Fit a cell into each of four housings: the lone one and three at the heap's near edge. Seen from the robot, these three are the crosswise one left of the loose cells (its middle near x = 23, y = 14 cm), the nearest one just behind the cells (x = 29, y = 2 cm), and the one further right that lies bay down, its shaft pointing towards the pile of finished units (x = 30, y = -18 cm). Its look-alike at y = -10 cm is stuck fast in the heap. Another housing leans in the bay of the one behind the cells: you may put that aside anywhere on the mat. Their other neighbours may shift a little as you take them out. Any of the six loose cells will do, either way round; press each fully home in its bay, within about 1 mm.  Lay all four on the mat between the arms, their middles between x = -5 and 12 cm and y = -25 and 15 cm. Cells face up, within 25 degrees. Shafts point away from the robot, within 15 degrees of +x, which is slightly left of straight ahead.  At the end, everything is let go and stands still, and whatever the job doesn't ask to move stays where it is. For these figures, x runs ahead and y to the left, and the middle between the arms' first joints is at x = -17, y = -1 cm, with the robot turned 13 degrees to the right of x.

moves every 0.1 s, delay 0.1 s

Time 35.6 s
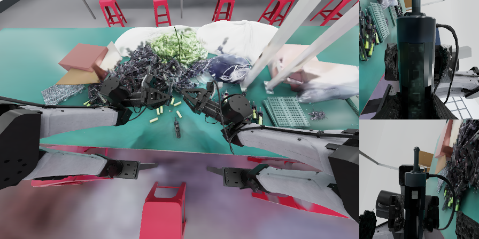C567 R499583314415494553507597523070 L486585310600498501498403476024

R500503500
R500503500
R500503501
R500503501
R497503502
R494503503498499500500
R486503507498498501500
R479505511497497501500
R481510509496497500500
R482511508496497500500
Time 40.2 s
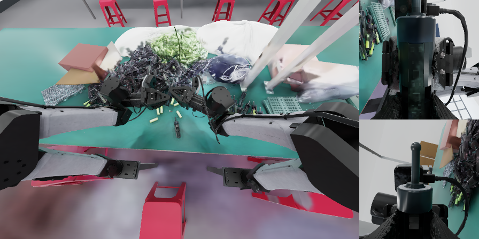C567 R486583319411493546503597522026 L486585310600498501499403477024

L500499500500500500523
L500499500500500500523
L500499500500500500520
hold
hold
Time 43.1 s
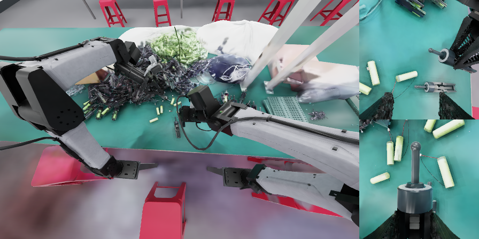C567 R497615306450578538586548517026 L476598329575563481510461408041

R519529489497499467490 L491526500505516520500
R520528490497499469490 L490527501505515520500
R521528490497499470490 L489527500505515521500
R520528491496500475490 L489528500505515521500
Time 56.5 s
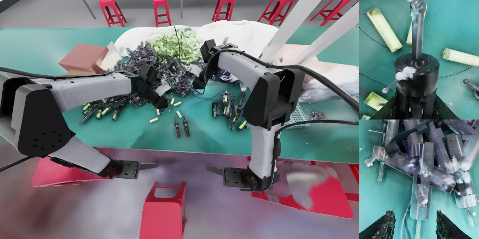C567 R519623358467592521545495589038 L475627326540591511566479428026

L501486470490473507490
L500487469490473507490
L499487468490473507490
L498487468490473507490
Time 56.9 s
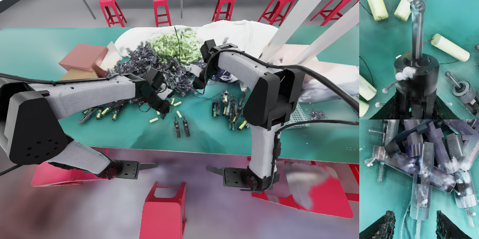C567 R519623358467592521545495589038 L477628317530595506584476451026

L498487468490473507490
L498487467489473507490
L497487466489473508490
L497487466490473508490
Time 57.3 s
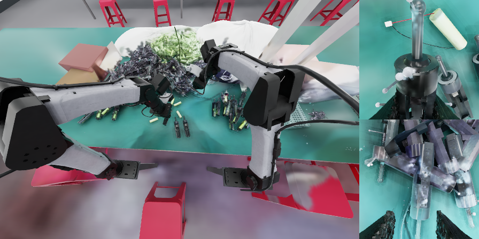C567 R519623358467592521545495589038 L478628308523597499594477475026

L498487467490473508490
L498487467490473508490
L497489469490475508490
L497491472491478508490
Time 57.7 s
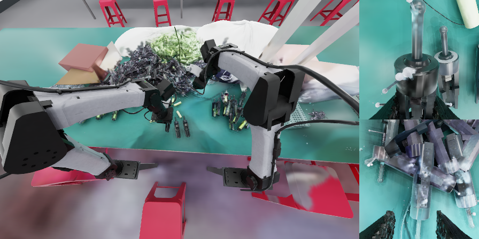C567 R519623358467592521545495589038 L479629299517598491598483501026

L496492478493483507490
L496496483495489506490
L496499487496493506490
L496502488496496505490
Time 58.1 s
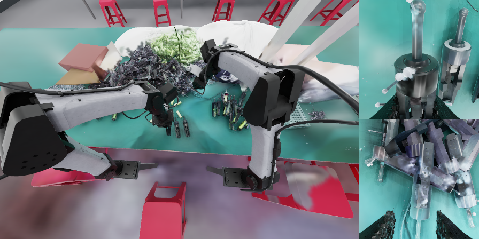C567 R519623358467592521545495589038 L479629296515598488598487515026

L496504488495498506490
L497502489496499505490
L498501490496500505490
L499499491497500504490
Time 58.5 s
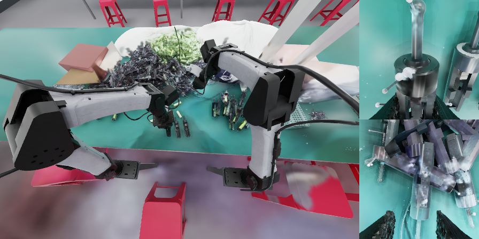C567 R519623358467592521545495589038 L478633295511598484598492518026

L499498492498500503490
L500494493
L501492494
L501492494
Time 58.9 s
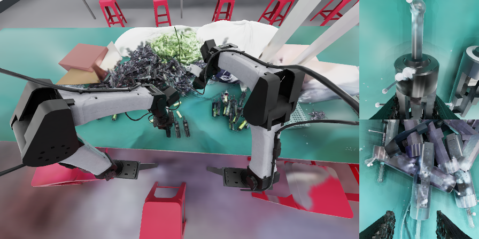C567 R519623358467592521545495589038 L478634294510598483598494518026

L501492494
L501492494
L501492494
L500492495
L500492497
L499493499
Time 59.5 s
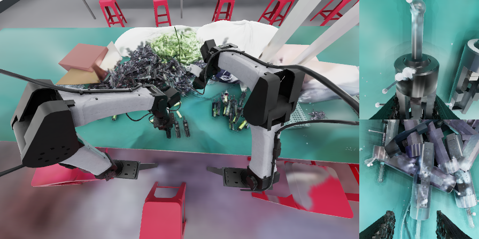C567 R519623358467592521545495589038 L478634293508598482598495518026

L500494500
L500495501
L501495502
L501495502
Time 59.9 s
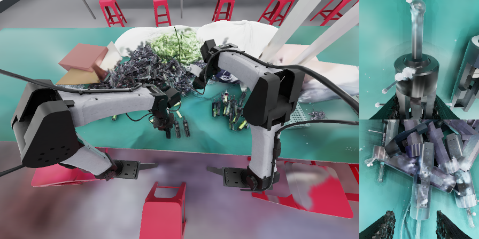C567 R519623358467592521545495589038 L478634292507598481598496518026

L501496502
L500498502
hold
hold
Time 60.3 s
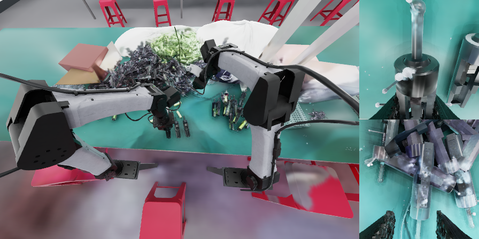C567 R519623358467592521545495589038 L478632293509598482598495518026

hold
R502504500499501500500 L500504501499501501490
R503508500498502500500 L500506501
R507518501496506499500 L500513501497501503490
R510526502493508499500 L499520500495502505490
R509523502494508500500 L499520500495502505490
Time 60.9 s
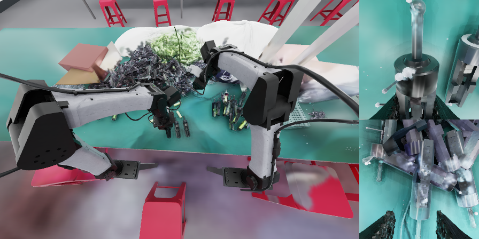C567 R519625358468593520546497589038 L479632293509598482598494518026

R508522502494507499500 L497521498495502505490
R506517502496506500500 L495519497495502505490
R504515501497505500500 L496517497495502504490
R503511501498503500500 L496516497496502504490
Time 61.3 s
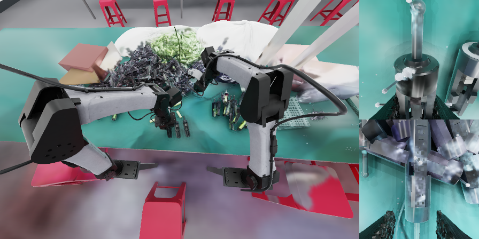C567 R522632358470594516552502586038 L479635294507598480598497518026

R502511501498502500500 L495515497496502504490
R501512500 L495513497496502503490
R500512500498501499500 L495513497496502503490
R500511501 L495513497496502503490
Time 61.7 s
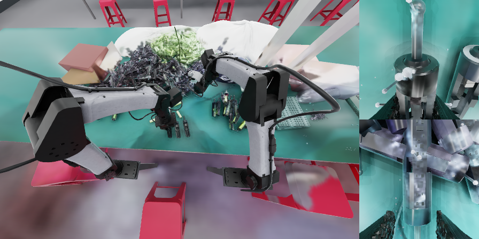C567 R522635357470594514552504585038 L479636294506598480598497517026

R500509501 L495511497497501503490
R500509501499501500500 L497506499
R499508501 L498503499
R499508501 L498503499
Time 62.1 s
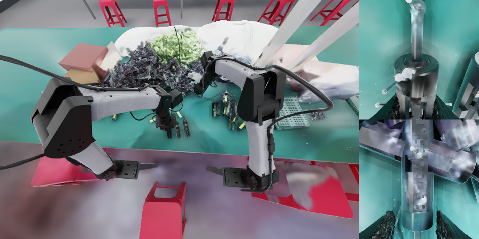C567 R522637357471595513552505585038 L479638293504597478599499516025

R499505502 L498502499
R499503502 L499502499
R499503502 L499502499
R499503502 L499502499
R499503502 L499502499
R499503502 L499502499
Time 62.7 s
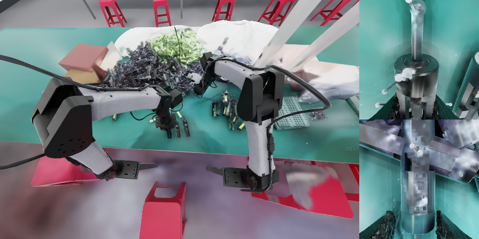C567 R522638357471595512553505585038 L479638293504597477599500516025

R499503502 L499502499
R499503501 L499502499
R500503499 L499502499
R500503498 L499502499
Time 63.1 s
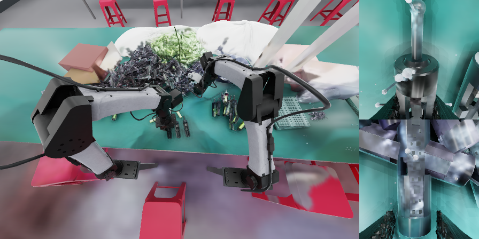C567 R522638358470595514553505585038 L479638293504597477599500516025

R500503498 L499502499
L499502499
L499502499
L499502499
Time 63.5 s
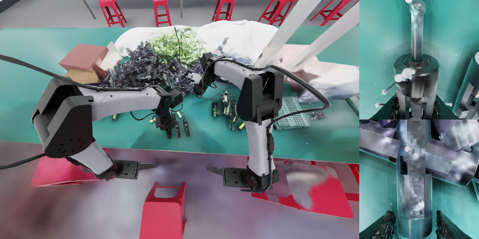C567 R522639358471595513553505585038 L479638293504597477599500516025

R500500499499500499462 L499502499500500500514
R500500499499500499462 L499502499500500500513
R500500499499500499475 L499502499500500500512
R500500499499500499475 L500497501
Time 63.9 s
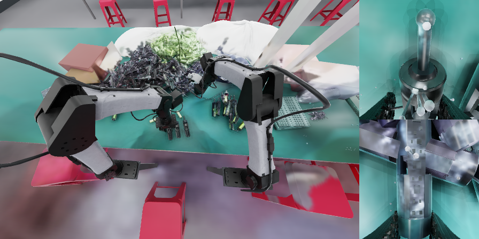C567 R522639358471595513553505585026 L478640292502597475599502516037

R500500499499500499475 L502495502
L502494503
R501495500500500500490 L502490502503500497500
R501491500501500500490 L502485503504500496500
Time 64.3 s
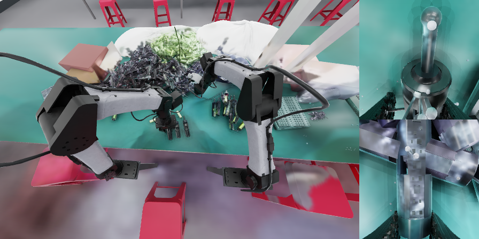C567 R522639358471595513553505584026 L478640292502597475599502516037

R500479501504501501490 L503474503507499493500
R499467501506501502490 L504464504510498490500
R497458498509499504490 L502459506511495486532
R494450495512497506490 L500460508511493482533
